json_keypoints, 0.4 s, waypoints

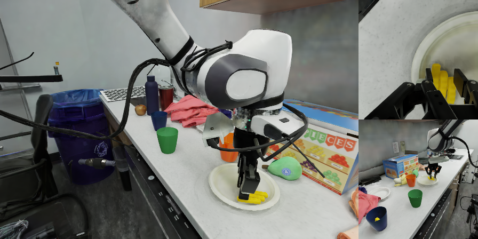R 525 -188 34, -1 1 -100, 82 57 0, 35. Camera 178 -342 357, 63 69 -37, 73 -68 -1
{"arm": {"points": [526.8, -189.8, 153.5, 502.7, -204.1, 33.6, 547.7, -172.5, 33.5]}}

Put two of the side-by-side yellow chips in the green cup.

{"arm": {"points": [527.0, -184.6, 136.4, 505.1, -199.7, 16.2, 550.3, -168.5, 16.6]}}
